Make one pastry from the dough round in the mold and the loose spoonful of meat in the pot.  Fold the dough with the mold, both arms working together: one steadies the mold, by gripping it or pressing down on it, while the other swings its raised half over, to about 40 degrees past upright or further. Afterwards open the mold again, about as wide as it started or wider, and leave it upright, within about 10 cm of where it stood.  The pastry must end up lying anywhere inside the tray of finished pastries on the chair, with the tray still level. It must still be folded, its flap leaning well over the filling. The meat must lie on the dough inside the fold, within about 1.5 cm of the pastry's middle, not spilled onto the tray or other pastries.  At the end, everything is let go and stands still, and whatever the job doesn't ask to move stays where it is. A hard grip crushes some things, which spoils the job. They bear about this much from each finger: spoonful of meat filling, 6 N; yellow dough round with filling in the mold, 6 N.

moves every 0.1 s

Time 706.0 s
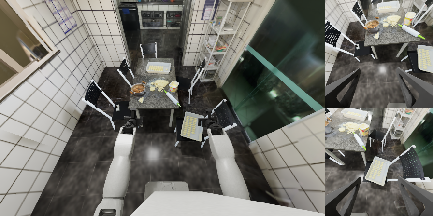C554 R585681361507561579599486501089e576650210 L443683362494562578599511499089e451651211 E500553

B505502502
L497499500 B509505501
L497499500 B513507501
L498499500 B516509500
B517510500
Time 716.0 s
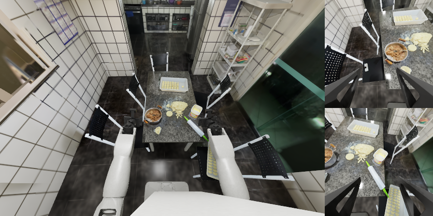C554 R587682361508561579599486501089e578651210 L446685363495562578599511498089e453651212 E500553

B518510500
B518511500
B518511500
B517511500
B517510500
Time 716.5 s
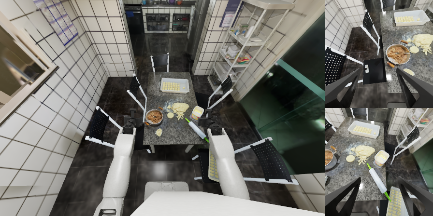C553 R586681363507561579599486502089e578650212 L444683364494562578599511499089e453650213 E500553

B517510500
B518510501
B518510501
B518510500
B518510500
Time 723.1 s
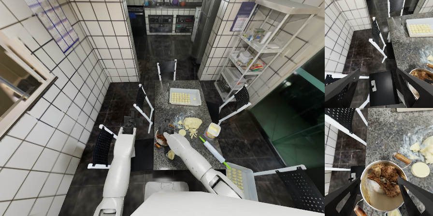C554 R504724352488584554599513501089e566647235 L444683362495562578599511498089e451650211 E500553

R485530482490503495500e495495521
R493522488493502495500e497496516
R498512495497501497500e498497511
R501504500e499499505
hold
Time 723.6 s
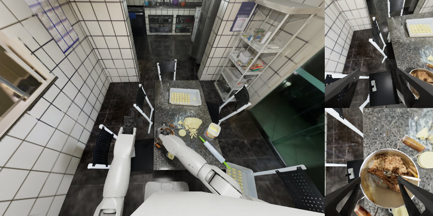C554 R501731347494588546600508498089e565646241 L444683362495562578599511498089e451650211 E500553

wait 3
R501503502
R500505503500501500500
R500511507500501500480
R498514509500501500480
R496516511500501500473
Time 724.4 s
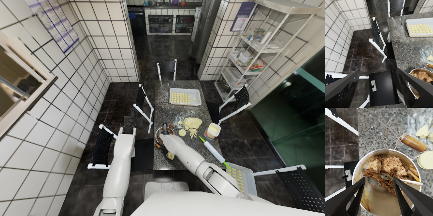C554 R503737350496589546600507496064e562645244 L444683362495562578599511498089e451650211 E500553

R495516513500501500484
R496516512500501500485
R496513510500500500494
R496511508
R497508505
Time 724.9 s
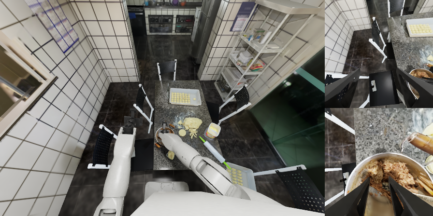C554 R502744355497589546600507494045e555642251 L444683362495562578599511498089e451650211 E500553

R498506505
R497506504
R498506504
R496505504
R496503503
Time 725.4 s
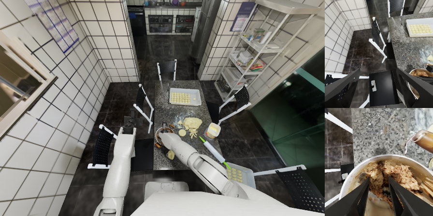C554 R502748356497589546600506494045e552640254 L444683362495562578599511498089e451650211 E500553

R497502503e499496508
R497502503e500496508
R498501503500500501482
R498501501500500501482
R500502499500500501490
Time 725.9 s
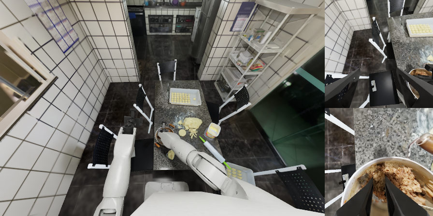C554 R501747358496588547600507495026e551638257 L444683362495562578599511498089e451650211 E500553

R501502498
hold
hold
R499501499500500500492
R499501499500500500492
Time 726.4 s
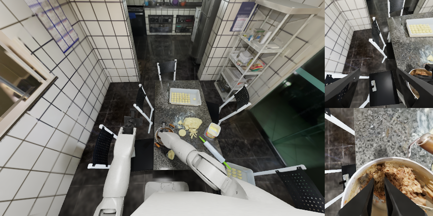C554 R501747358496588547600507495021e551638257 L444683362495562578599511498089e451650211 E500553

R499500499500500500495
hold
hold
hold
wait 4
R500495498 L503503496500503500500
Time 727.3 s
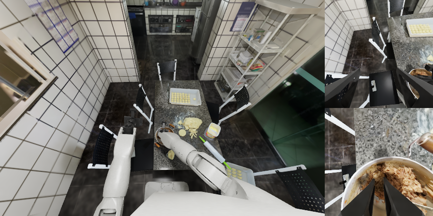C554 R500747358496588547600507495019e552639256 L444683362495562578599511498089e450650210 E500553

R501490497 L505507491500505499500
R503479493 L508514481500510499495
R507471490 L513521473500514499495
R507478493 L508518478499510500500
R508486485500499499500 L506518478499510500495
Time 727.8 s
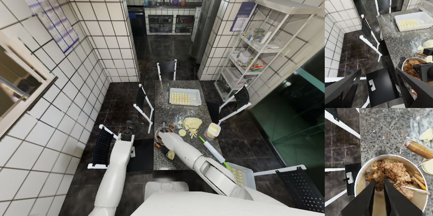C554 R501737354496588547600507495019e562643248 L449690353510562578598508481083e442649202 E500553

R510486478499499497500 L513517476500513498495
R504486479 L512515478500512499500
R508496473500499498500 L506518477500511500495
R511501468500499496500 L509518477500512499495
R512503465499498495500 L511519476499513499500
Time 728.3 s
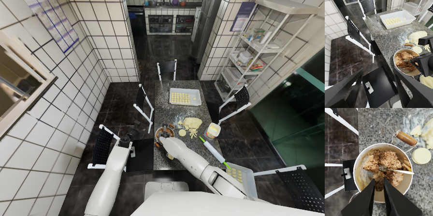C554 R504732341499588547600503496019e570647238 L456696343529560575591506460074e433646196 E500553

R510505462499497495500 L510519476500512499500
R509503463500497495500 L510519476500512499500
R510502465500498495500e507506466 L511519476499512499500
R510502464499498495500e504506464 L511519476499513499491
R509504460499498495500 L510518476500513499491
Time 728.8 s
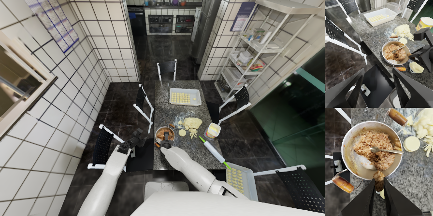C554 R510734324506589546600493500019e575649223 L463705331547559566580503440067e425643192 E500553

R505503460499497496500 L509518477500512499495
R509504464500498496500 L511520475500513499495
R513506466500498495500e501502464 L513521473500515499495
R512507472500499495500e495501465 L510518477500512499500
R508517477 L508518479500512499500
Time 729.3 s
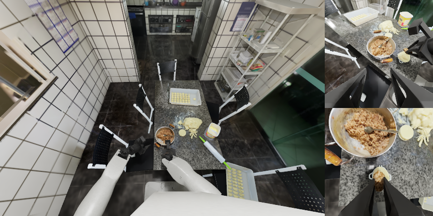C554 R515737308512588546599485503019e578650209 L470714319563556553564501423059e419641191 E500553

R499524485 L512519476500514499500
R503521496500499500500 L509517479500512499500
R508513505e488501495 L509516480501512499491
R504508507e485501493 L513517477501514499491
R501507502 L508515482500511499495
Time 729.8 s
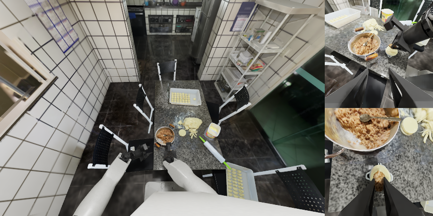C554 R517744307512588547599485504019e574650206 L477723306575554537544500410050e416640193 E500553

R493506494 L510516481500511499500
R498503497 L513519479501513499500
Re495500498 L511517482500511499500
R501501502e495500498 L509517492500506499494
L510517499501503500494
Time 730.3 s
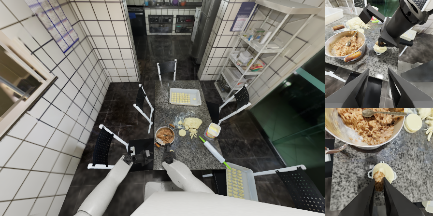C554 R516745306511588546599485504019e573650205 L482732297581553524529499404045e417641197 E500553

L511516503501502500500
L513511502
L511509501500501499500
L506507500
L504507501
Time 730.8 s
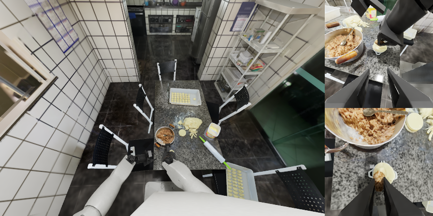C554 R516745305511588546599486504019e572650205 L485737298582553522527499404044e421643201 E500553

L504506502
L506506503
L507506502
L506506502
L504503502
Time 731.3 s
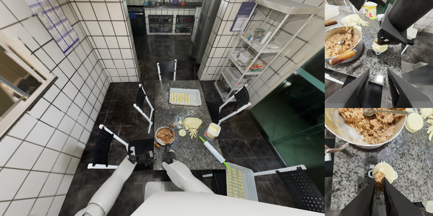C554 R516745305511588546599486505019e572650205 L487740298582553522527499404044e423644202 E500553

L503501501
hold
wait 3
R501504500
R502507500
R505515501
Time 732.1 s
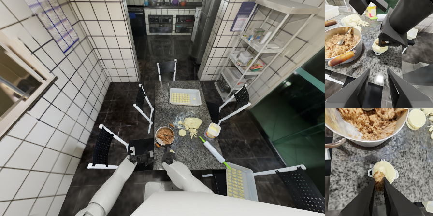C554 R517748304511589545599486505019e572650205 L488740299582553523527499404044e424644203 E500553

R506521502
R506520502e491501505
R504515504e490501503
R499508503
R498505501
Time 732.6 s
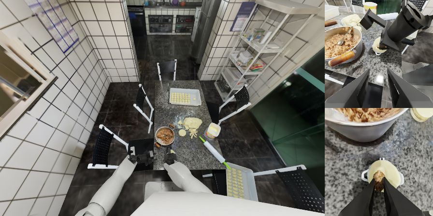C554 R519756304511589545599485505019e569650207 L488740299582553523527499404044e424644203 E500553

R500502501500500500507
R500500502500500500507
R499499503501500500505
R499498503
R500499502
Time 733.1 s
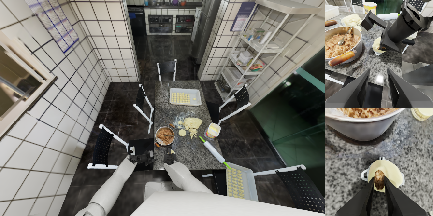C554 R519757304511589545599485505024e569650207 L488740299582553523527499404044e424644203 E500553

R499499502
R498492502
R497487501
R497490500e504500498 Le499500501
R495482499
R499487497e509500498 Le500500501
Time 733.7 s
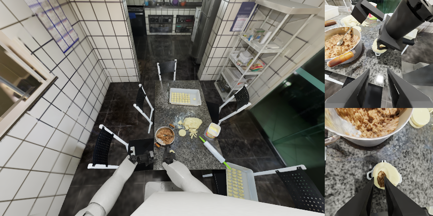C554 R516750305511588546599486505024e570650206 L488740298582552522527499404044e424644203 E500553

R496478498 L498500501
R499486498e510500500 Le500500501
R499486502
R502488501499495500500
R503484502499490500500
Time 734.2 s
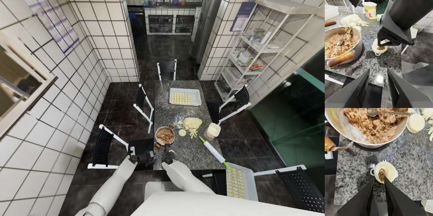C554 R514743304508589545599486509024e575650206 L488740298582553522527499404044e424644203 E500553

R507490502499484500500e526498501
R512497503499482500500e532496508
R514500502498481500506
R515499504499481500506
R517496509500481499506
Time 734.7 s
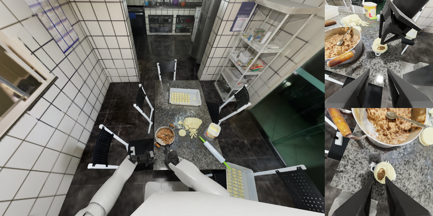C554 R517742303491590542590490542029e591648211 L488740298582552522527499404044e424644203 E500553

R516496509500481499500
R515497508499481500504
R515497508499482500500
R515497509500482499505
R514497509500481500500e531482535
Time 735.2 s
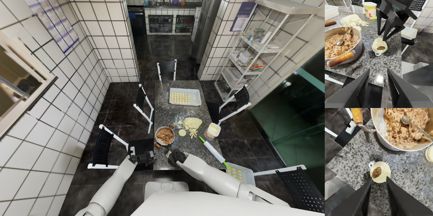C554 R520742304476591533571493570035e607642224 L488740298582552522527499404044e424644203 E500553

R513497509500481500500e529481536
R516496512500481500500
R516495514501482500505
R515496512500482500505
R513498509499482500505 L504504501
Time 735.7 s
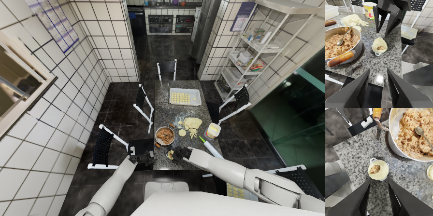C554 R524741305464591520542497591040e617633239 L488740298582553522527499404044e425644203 E500553

R512498509499482500500 L508507502
R512497510500482500500 L517515506500498500500
R512497510500482501500 L528521507500497499500
R509498509500489500500 L524514504
R509499508500491500505 L523511505
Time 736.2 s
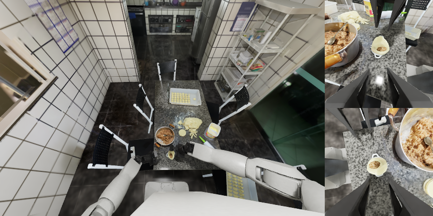C554 R528740307459591507514498599042e621627249 L497747300582552524529499404044e432647208 E500553

R506499503500489500505 L519512507501499500500
R506500501499489500500 L516514509
R506499504500494500500 L513507505
R505499505500494500500 L514504505
R504501502500492500500 L511506503
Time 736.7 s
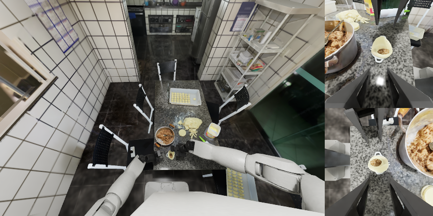C554 R530740306458591500499500600045e621625253 L502752303581553526530500405044e438648212 E500553

R504501503500493500500 L510507502
R503500503500495500500 L510504503
R502500502500495501500 L509503504
R500503501 L507502503
R498506501 L507502502
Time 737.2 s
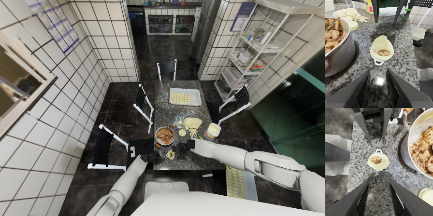C554 R532741308458591496491500600045e621624256 L505754304581553526530500405044e441649215 E500553

R496508499 L506503501
R495505498 L505502501
R497503498 L504501500
L502500501
L502500500
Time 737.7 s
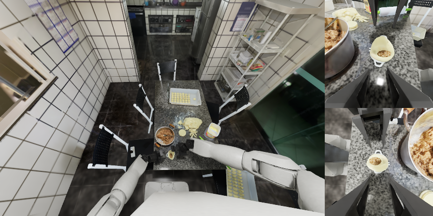C554 R530742308458590496491500600045e619625256 L506755304581553526530500405044e443649216 E500553

L502500500
L502500500
L502499500
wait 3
L503500498
L505499496
L511498492499499500482
L516498487499499500482
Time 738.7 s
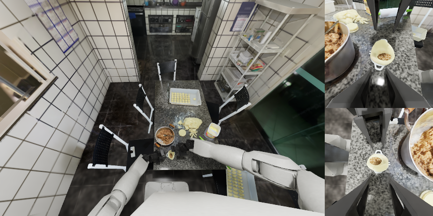C554 R531742308458590496491500600045e619625256 L509754304581552527531501405029e443649214 E500553

L520498481499500500475
L520498481499501500485
L513499488500500500494
L510501493500500500493
L510502494499500500492
